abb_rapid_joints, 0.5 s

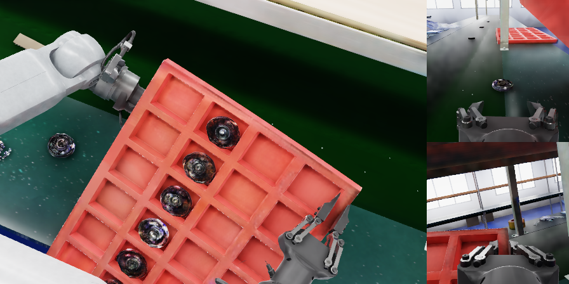R joints 72 -76 -155 120 18 19 23, 384 -285 192, 97 -21 -8, -23 -95 -20, 19. L joints 30 -68 13 -54 -14 -14 65, 470 -31 33, -2 -93 -37, -100 2 0, 79. Camera 38 -222 984, 41 17 -90, 39 -92 0
T_ROB_R: MoveAbsJ [71.9,-76.0,-155.0,120.5,17.8,18.6,22.8], vmax, fine, tool0;
T_ROB_R: g_MoveTo 19.0;
T_ROB_L: MoveAbsJ [30.3,-67.8,13.2,-53.7,-14.0,-13.9,65.1], vmax, fine, tool0;
T_ROB_L: g_MoveTo 79.2;

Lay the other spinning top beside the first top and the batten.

T_ROB_R: MoveAbsJ [72.2,-75.8,-154.9,120.5,17.9,18.6,22.6], vmax, fine, tool0;
T_ROB_R: g_MoveTo 0.0;
T_ROB_L: MoveAbsJ [28.4,-74.2,15.3,-49.9,-11.6,-13.8,62.0], vmax, fine, tool0;
T_ROB_L: g_MoveTo 79.4;
